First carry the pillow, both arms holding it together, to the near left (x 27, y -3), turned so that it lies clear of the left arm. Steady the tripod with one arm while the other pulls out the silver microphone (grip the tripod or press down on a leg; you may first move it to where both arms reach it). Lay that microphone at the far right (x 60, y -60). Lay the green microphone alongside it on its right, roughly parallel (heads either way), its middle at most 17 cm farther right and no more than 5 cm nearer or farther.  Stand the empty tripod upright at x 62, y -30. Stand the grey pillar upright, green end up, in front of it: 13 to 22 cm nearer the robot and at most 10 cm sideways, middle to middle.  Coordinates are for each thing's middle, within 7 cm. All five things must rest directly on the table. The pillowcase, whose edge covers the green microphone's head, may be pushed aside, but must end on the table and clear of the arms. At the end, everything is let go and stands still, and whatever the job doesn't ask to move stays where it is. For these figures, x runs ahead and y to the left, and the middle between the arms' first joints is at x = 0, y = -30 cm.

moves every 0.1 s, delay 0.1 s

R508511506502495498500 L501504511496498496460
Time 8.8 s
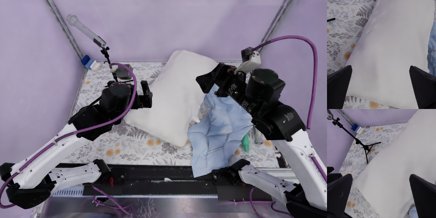C559 R535612350455519588582548532089 L473634350525536590596478483088

R516522511503490496500 L503508521493496492460
R521527514505487494500 L504511528491495489460
R518522513509482494500 L506507531491495486460
R511514510513477494500 L510501532492495483460
R509511509515476494500 L511492531494495481470
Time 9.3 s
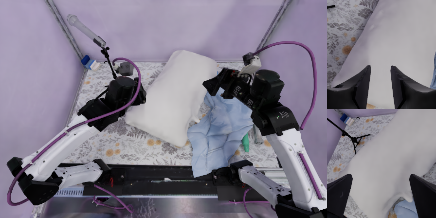C559 R546628357451525583582545535089 L472644358520548585595471494008

R510511510516475493500 L512488534495495480492
R510514512515474493500 L513489535495495480500
R511517513514475492500 L512488535495495480500
R513520513514476492500 L513489536495495480500
R514521512515475492500 L513489536495495480500
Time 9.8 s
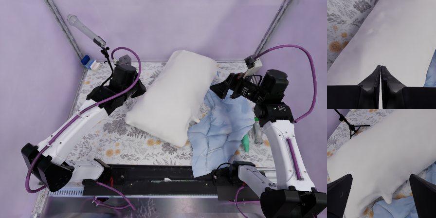C559 R554638363436523573575537555089 L474649370521557580589455509000

R515520511515477492500 L512489536496494481500
R516522511514477492500 L512490537496494482500
R517523511514477491500 L511490537495494482500
R517521510514478492500 L510489537496494482500
R518520511514478492500 L509491537495494482500
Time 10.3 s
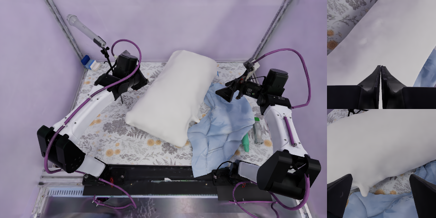C559 R562652370423524559564527572089 L477653382524563574578442523000

R517518510514479493500 L509494537494494482500
R515517508513480494500 L509493535494494483500
R510523505510482496500 L509496537493494483500
R506527503509484497500 L508497537491493482500
R501521500508487499500 L507496532492494484500
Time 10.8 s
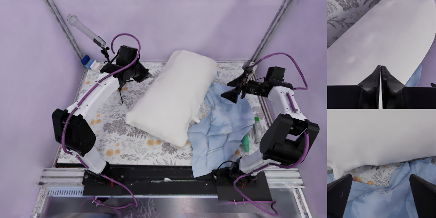C559 R569665376415528545550514586089 L479657396529566569564433537000

R497522500507491501500 L506499532491494484500
R493522502507494502500 L506500532490494484500
R492518503506496503500 L506497530492494485500
R489528504504497504500 L504502530491494486500
R487533507503497504500 L503506527489494486500
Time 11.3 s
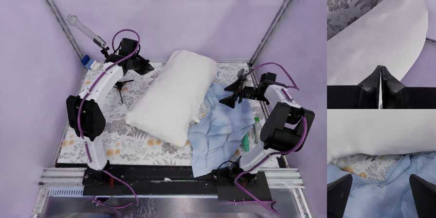C559 R569677376414529541545509589089 L481661408534569563549429551000

R485530507503497504500 L503503525491495488500
R484531508503498504500 L500511521490495491500
R485531509503498504500 L497518515489496493500
R487528509503499504500 L497516512490497495500
R491516508502499503500 L494523508489498498500
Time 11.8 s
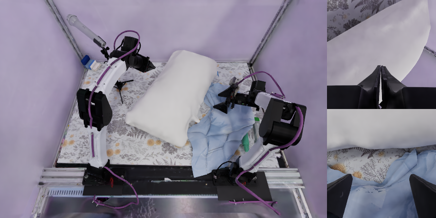C559 R565693378413528540543509590089 L481670416537574556538433564000

R494504506502499503500 L492525505489499500500
R496495505502499502500 L491526502490500502500
R496495502501498503500 L492516501493500501500
R495496500500498503500 L493512501494500501500
R495497499500498503500 L493508502496501501500
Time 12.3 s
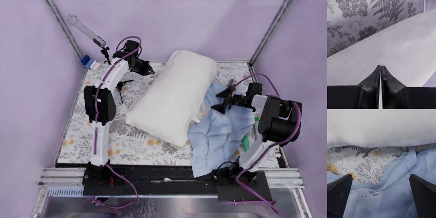C559 R565695379413527541544507590089 L479681416534582545538443573000

R495497499500498503500 L494507503497501501500
R496497499500498503500 L494509502497501501500
R497497499 L494508501497501501500
R498497500 L494505503498501501500
R499497501 L494502503499501501500
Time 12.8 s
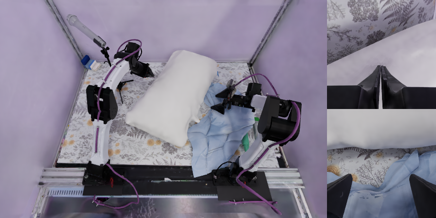C559 R563694379412525539542508590089 L478686416533585541539448576000

R500497501 L494502504499501501500
R500498501 L494503503499502501500
R500498501 L494501503
L494500502
L495496502
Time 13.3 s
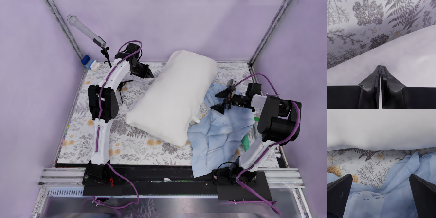C559 R563694379411525539542508590089 L478689416532586539539450578000

L496495503
L496495502
L497495503
L497496503
L498497502
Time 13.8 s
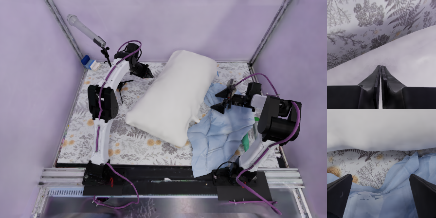C559 R563694379411525539542508590089 L477688417532586539540450577000

hold
hold
hold
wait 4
R492508505 L498511490496499502500
R482516510 L495522481493499503500
